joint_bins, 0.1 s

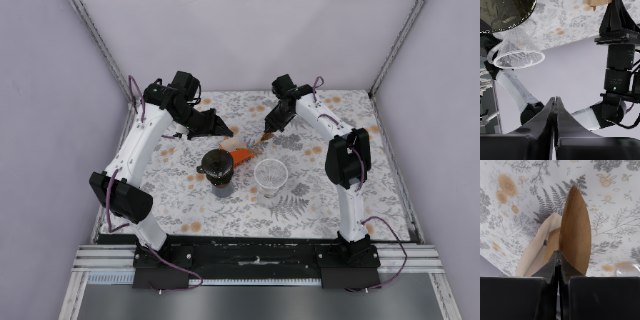R joints 22 124 114 -57 -5 65, 441 -63 138, 30 24 -92, -59 -71 -38, 0. L joints -21 98 109 -82 29 -102, 298 73 311, 9 -56 -82, 96 -17 22, 0. Camera -162 6 947, 50 4 -86, 1 -100 -4

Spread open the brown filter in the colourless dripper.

129 124 125 133 127 116 0 128 128 128 128 128 128 0
